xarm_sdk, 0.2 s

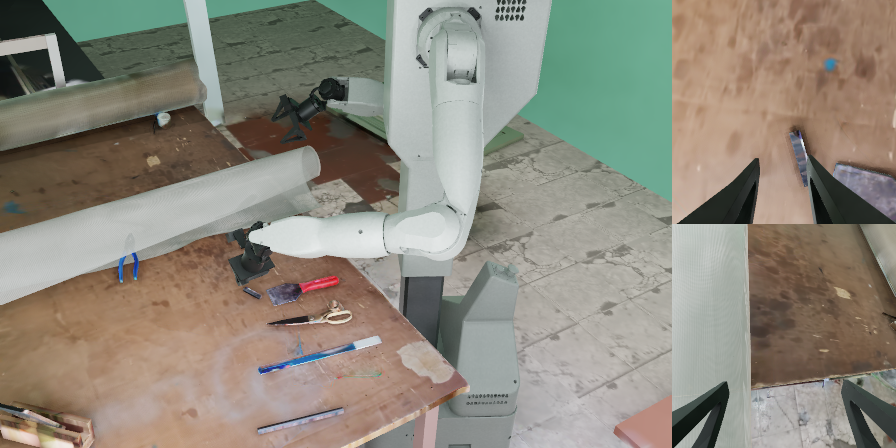R 446 -243 208, 80 1 -60, 31 -86 40, 89. L 526 324 62, 29 -38 -88, -82 -57 -2, 36. Base. Camera 333 1879 1297, -3 -82 -56, -100 3 0
right.set_servo_cartesian([446.4, -243.0, 207.5, 146.8, -43.8, 44.2])
right.set_gripper_position(842)
left.set_servo_cartesian([525.9, 323.6, 62.0, -178.8, -28.4, -55.5])
left.set_gripper_position(341)
base.move(0.0, 0.0, 0.0)

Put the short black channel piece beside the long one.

left.set_servo_cartesian([525.2, 324.6, 62.5, -178.7, -30.9, -44.8])
left.set_gripper_position(354)
